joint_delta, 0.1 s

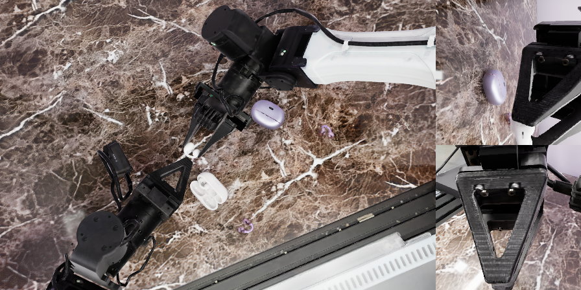R joints 50 133 92 -6 -70 -49, 251 79 114, -49 83 -25, 85 52 7, 26. L joints -46 84 15 50 13 -76, 225 111 110, 48 -82 -31, 2 -35 94, 23. Camera 124 88 753, 17 -7 -98, -38 -93 0

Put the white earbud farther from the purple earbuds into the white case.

R500500500500500500496 L495516525506491498501
